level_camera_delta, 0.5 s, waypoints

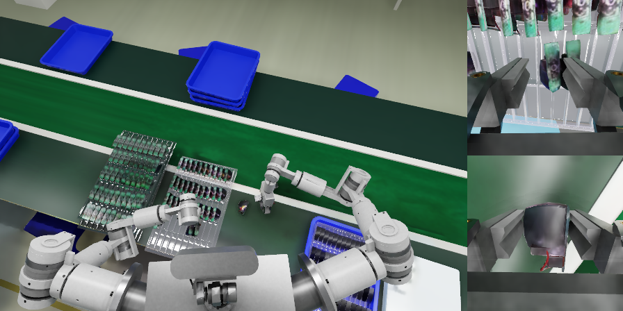R 148 1358 469, 0 100 0, -14 0 99, 46. L -212 1316 373, -12 99 3, 96 12 -24, 38. Camera 1399, 0 87 49, 100 0 0

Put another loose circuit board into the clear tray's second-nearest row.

R500498502500375500493 L499501500499500500501
